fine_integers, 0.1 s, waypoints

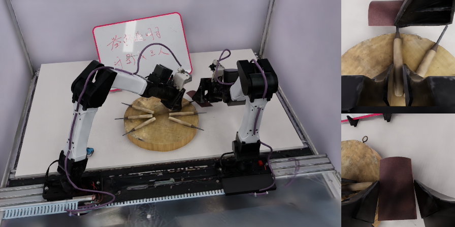R 362 -214 66, 76 52 -40, 39 -85 -36, 66. L 317 -112 64, 34 -69 -64, -89 -45 1, 15. Camera -739 62 1041, 72 -10 -69, -13 -99 0
36237,-21351,6563,-22510,-2259,-13030,6620,31653,-11246,6406,21330,-12999,9844,1536

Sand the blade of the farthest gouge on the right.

40572,-19225,7371,-21220,-2094,-14327,4638,30633,-9785,3923,22087,-13243,8805,0
